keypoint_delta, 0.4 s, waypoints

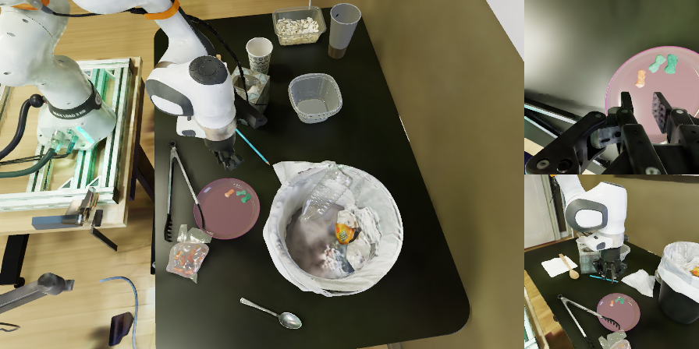R -103 857 472, 0 100 -1, 68 -1 -73, 26. Camera 994, 0 89 45, 100 0 0

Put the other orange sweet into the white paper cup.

R495544464500500503498501501
